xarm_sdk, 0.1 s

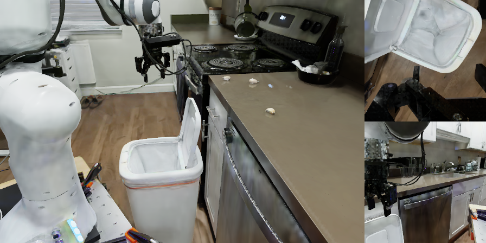R 479 331 41, 3 0 -100, -100 7 -3, 74. Camera -22 -490 356, 54 69 -47, 79 -62 -1
arm.set_servo_cartesian([479.0, 330.9, 41.1, -178.2, 0.0, -94.0])
arm.set_gripper_position(719)

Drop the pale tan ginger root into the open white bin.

arm.set_servo_cartesian([471.0, 329.6, 59.0, -180.0, 0.1, -93.0])
arm.set_gripper_position(850)
